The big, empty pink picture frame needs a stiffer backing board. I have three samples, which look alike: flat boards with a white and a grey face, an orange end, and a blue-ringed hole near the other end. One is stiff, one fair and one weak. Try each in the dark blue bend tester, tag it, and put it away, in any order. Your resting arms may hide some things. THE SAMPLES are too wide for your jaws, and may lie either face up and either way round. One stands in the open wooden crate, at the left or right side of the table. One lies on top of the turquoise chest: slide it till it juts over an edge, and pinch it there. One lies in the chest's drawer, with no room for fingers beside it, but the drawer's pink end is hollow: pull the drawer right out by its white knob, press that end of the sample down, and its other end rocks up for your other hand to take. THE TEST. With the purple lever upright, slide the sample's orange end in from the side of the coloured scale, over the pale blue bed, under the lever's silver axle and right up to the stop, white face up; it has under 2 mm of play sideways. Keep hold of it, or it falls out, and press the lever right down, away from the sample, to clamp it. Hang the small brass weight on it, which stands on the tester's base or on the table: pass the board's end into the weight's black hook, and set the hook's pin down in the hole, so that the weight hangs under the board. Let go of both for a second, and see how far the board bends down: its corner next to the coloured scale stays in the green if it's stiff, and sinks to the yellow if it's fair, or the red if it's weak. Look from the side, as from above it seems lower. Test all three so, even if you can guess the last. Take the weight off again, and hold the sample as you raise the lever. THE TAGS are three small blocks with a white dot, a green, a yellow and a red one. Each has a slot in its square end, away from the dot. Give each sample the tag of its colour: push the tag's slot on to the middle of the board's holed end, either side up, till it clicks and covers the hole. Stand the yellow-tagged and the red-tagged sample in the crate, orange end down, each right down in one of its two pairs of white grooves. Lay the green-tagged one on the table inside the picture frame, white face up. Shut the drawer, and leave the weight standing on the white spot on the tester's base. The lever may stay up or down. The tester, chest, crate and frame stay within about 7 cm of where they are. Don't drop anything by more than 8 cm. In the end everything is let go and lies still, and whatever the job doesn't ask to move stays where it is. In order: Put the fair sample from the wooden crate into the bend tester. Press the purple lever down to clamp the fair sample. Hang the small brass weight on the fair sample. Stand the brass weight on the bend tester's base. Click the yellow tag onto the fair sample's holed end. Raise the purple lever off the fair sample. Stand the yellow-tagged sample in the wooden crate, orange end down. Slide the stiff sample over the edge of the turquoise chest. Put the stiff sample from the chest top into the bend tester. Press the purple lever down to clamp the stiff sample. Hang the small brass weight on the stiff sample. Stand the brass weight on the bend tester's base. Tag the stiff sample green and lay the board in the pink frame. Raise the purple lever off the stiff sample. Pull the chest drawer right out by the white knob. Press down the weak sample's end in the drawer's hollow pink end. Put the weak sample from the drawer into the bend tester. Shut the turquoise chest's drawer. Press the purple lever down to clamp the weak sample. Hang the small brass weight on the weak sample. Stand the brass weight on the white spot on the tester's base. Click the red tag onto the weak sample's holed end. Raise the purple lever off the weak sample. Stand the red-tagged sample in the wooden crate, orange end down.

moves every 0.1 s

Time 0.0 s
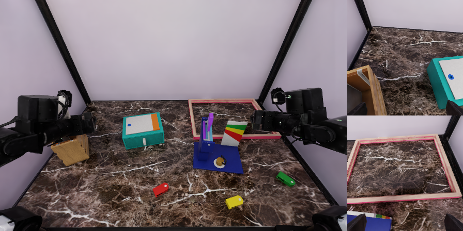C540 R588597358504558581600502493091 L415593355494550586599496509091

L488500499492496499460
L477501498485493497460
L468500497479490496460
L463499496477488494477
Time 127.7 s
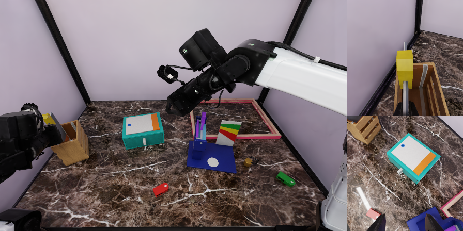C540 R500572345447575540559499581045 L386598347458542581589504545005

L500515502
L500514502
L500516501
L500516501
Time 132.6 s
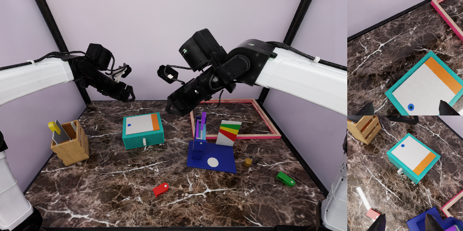C540 R500572345447575540559499581045 L452590389531577555587501450074

L545517506491522493500
L544516504491521493500
L546519502491522492500
L546521500491522492500
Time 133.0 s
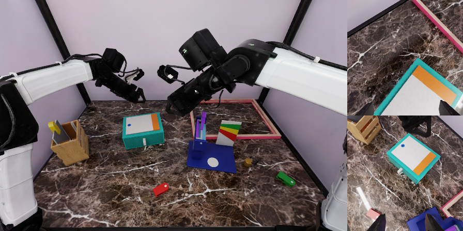C540 R500572345447575540559499581045 L463598395542579544577494437074

L544522498491521491500
L543524496491521491500
L540524493491520490500
L537520492492519490500
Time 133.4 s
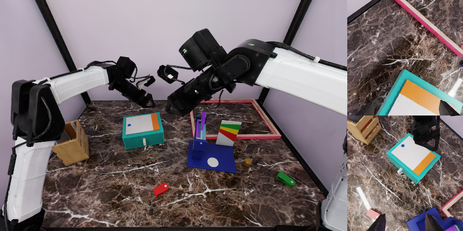C540 R500572345447575540559499581045 L473608398552579532566486427074

L530513490493516491500
L522510490494513492500
L516508489495510494500
L512507489496508495500
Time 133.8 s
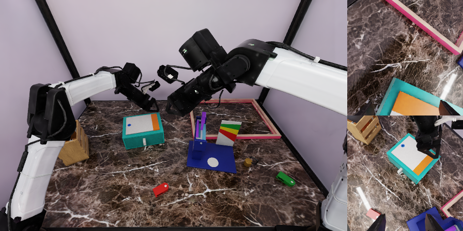C540 R500572345447575540559499581045 L477614398557579524560481422074

L511506490496506495500
L510504491497505495500
L509506491497505495500
L508509491496504496500
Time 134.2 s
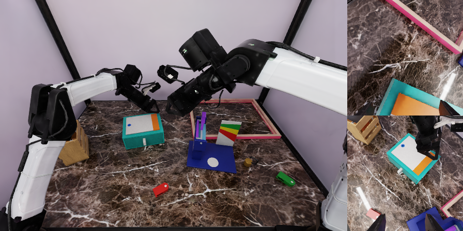C540 R500572345447575540559499581045 L478615398557578524559481421074

L507509492497504496500
L507508493497504496500
L507509493497504496500
L507505492497504496500
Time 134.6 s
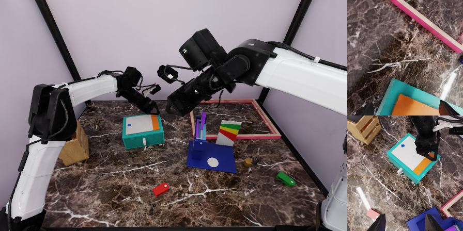C540 R500572345447575540559499581045 L478618398557578524558481421074

L508503492497504496500
L508502491497504496500
L508501491497504496500
L507501491497504496500
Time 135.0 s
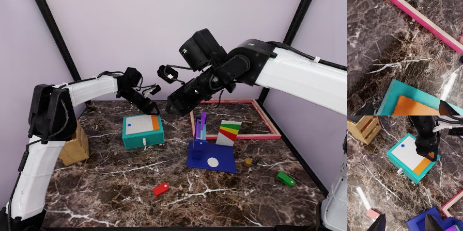C540 R500572345447575540559499581045 L478618398558578524558481421074

L507501491497504496500
L506500492497503496500
L505499494498503497500
L503499497
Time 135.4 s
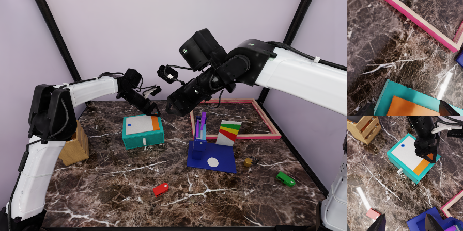C540 R500572345447575540559499581045 L479619396561577520556477420074

L501498499
L500499500
hold
hold
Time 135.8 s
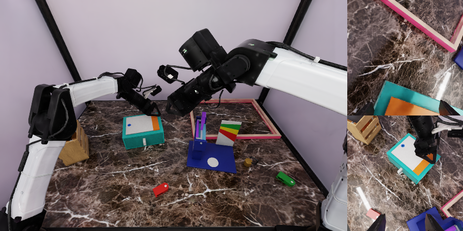C540 R500572345447575540559499581045 L480618396562576519555476420074

hold
L500500500
L500500499
L500500498
hold
L500502496
L500503494
L500506491499499502500
L500504490
L502502483499502502500
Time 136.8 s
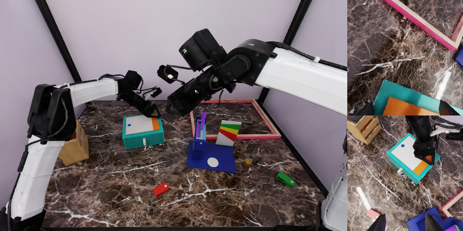C540 R500572345447575540559499581045 L480620395562576519554477419074

L504503475498505502500
L506503469497509502500
L507503466496511503500
L507502464496513502500
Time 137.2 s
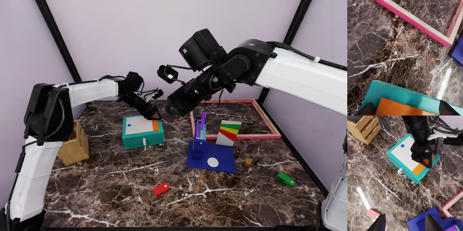C540 R500572345447575540559499581045 L482620391562576517549479415074

L505502462495514502500
L504502459494515502500
L503502457494516502500
L501502456494516502500
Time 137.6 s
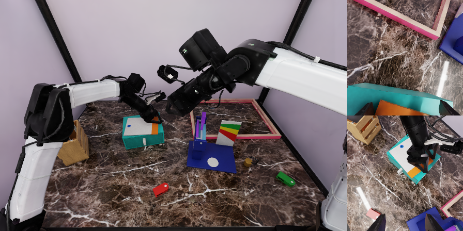C540 R500572345447575540559499581045 L484621385564576510537480409075

L499501456494516503500
L498501456494516503500
L496500456493515503500
L495500455493515503500
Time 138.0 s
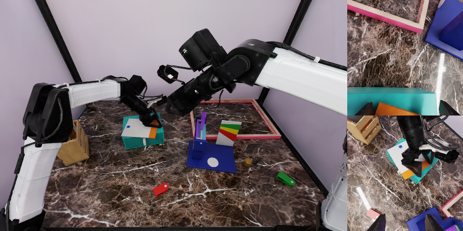C540 R500572345447575540559499581045 L485621378564577501524481405075

L493500455493515503500
L493500462493511503500
L492500464494511503500
L492501467494510503500
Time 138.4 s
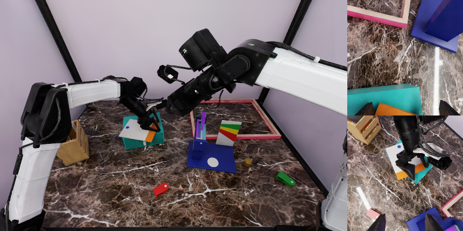C540 R500572345447575540559499581045 L485621373564577494513481403075

L492501467494510503500
L492501470493507503500
L492500470493507503500
L492500470493507503500
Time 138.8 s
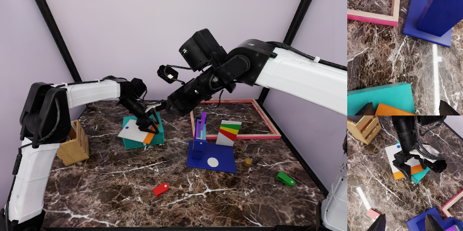C540 R500572345447575540559499581045 L484621370564576490506482402075

L492499469493507503500
L491499469493507503500
L492499471493506503500
L493499474493504503500
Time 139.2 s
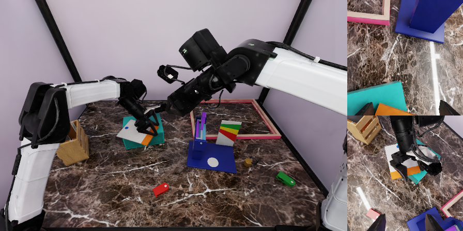C540 R500572345447575540559499581045 L484621367563576487500482402075

L493499477493502503500
L494499479493501503500
L494499480493501503500
L494499481494501504500
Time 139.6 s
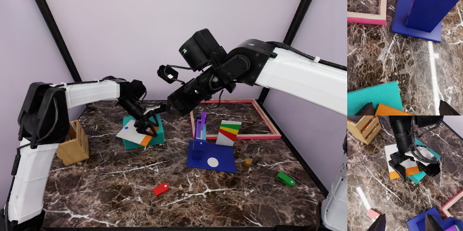C540 R500572345447575540559499581045 L483621365563576485499481402075

L494499483494500504500
L495499488495500503500
L496500495498499502500
L497500500
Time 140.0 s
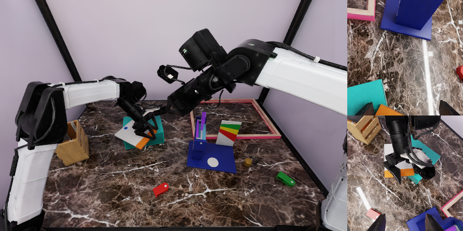C540 R500572345447575540559499581045 L483620361561576480498476403075

L498501502
L499501504
L499501505
L500501506
L500501505
L501501505
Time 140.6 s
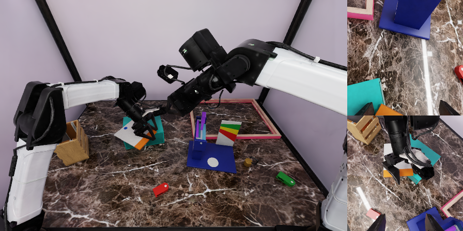C540 R500572345447575540559499581045 L482620360561576480498476403075

L500501504
L500501504
L500501503
L500501503
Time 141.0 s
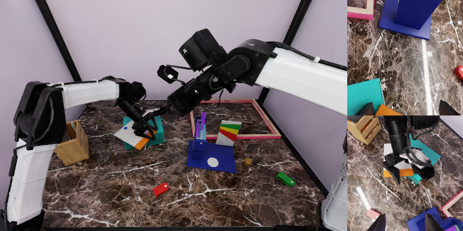C540 R500572345447575540559499581045 L482620360561576480499475403075

L500501503
L500501503
L500501503
L500501502
L500501502
L500500502
L505492509
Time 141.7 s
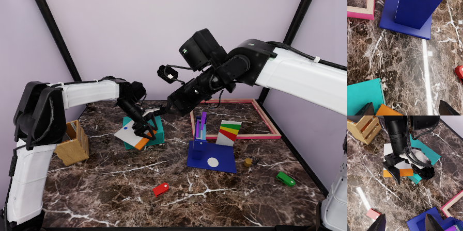C540 R500572345447575540559499581045 L482620360561577480499476403075

L510484516
L508469514501501501500
L505460504499501501500
L491467480499501507467
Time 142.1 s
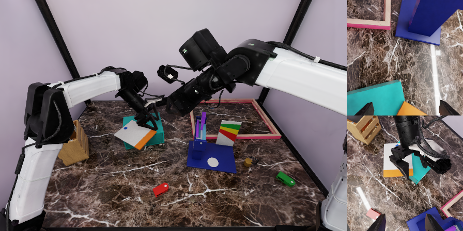C540 R500572345447575540559499581045 L484612368560579488500484401069

L481474464501501512467
L480483460501501513478
L481481462506501514500
L484481469511500514500
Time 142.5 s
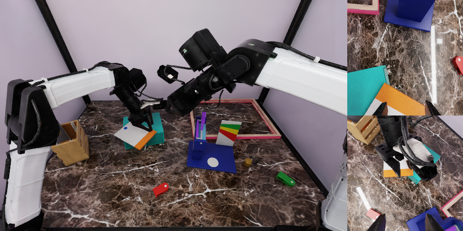C540 R500572345447575540559499581045 L478609358546588490502487401042

L483492472514499517500
L486499477516499518500
L489501484519498517500
L490502490520497516500
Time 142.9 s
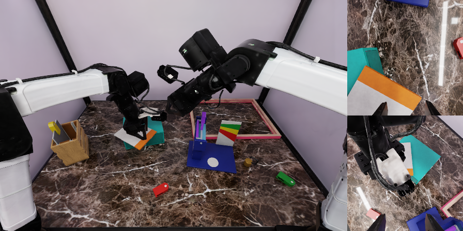C540 R500572345447575540559499581045 L473610349527596502502502400042

L490501494522496515500
L491499496523496514500
L492498498525495513500
L493497499525495512500
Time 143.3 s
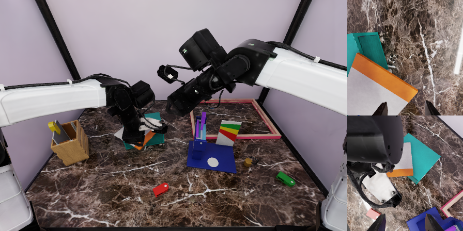C540 R500572345447575540559499581045 L470613345510597522500522402042

L494496500526494511500
L494495501527494509500
L495494502528493508500
L495492502529493507500
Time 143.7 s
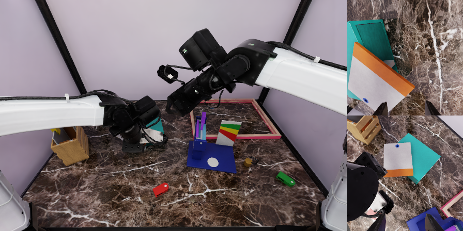C540 R500572345447575540559499581045 L467615343496590544498544410042

L497490503530493505500
L497489503530493504500
L498489503531493503500
L499487503531493502500
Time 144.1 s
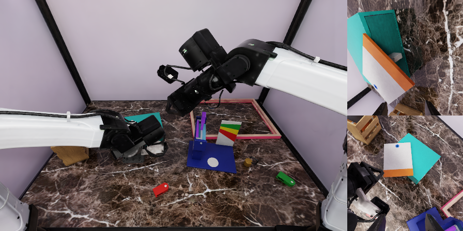C540 R500572345447575540559499581045 L466616341488575565495565424042

L499489502531493501500
L499490501531493501500
L499491501532493500500
L499492500532493499500
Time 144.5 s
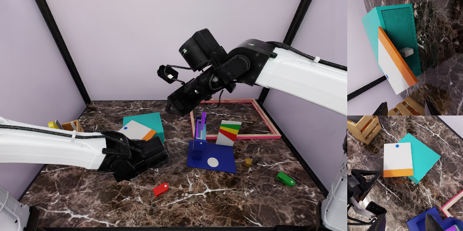C540 R500572345447575540559499581045 L466615339484555582495583444042

L500496500532493498500
L500500499532493498500
L504506503530494497500
L507509506527495497500
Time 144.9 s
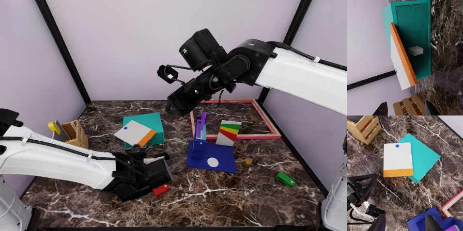C540 R500572345447575540559499581045 L466617338480531593496594467042

L508507508522496496500
L508505508518496496500
L507502508514497497500
L506502508511497498500
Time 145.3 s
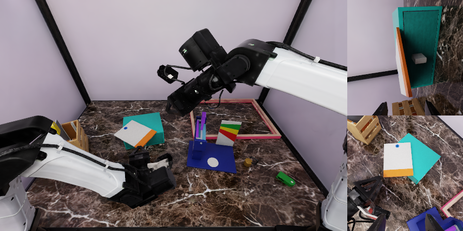C540 R500572345447575540559499581045 L468620340479518596501598482042

L504504506509498500500
L502502508506499501500
L500501510504499502500
L499500512503499502500
